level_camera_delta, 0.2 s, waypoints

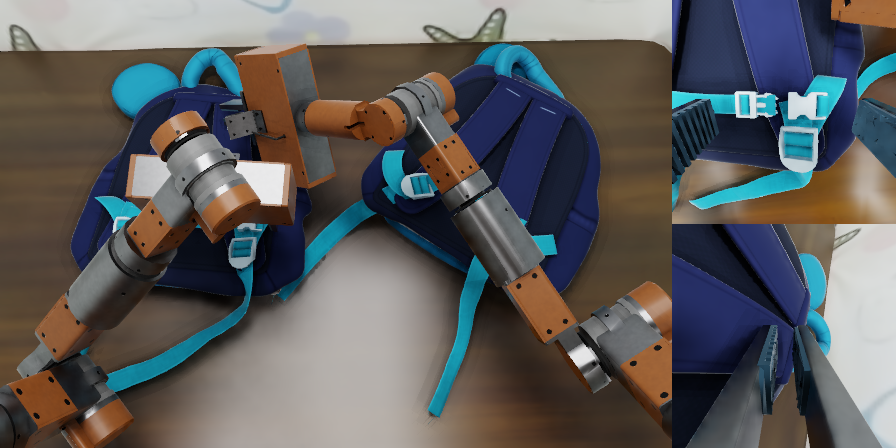R -130 879 506, -62 66 42, -22 -66 72, 10. L -121 842 347, 2 99 16, 100 0 -7, 88. Camera 957, 0 93 37, 100 0 0

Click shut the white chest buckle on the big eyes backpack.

R499510501500500500499 L501495502501501499500
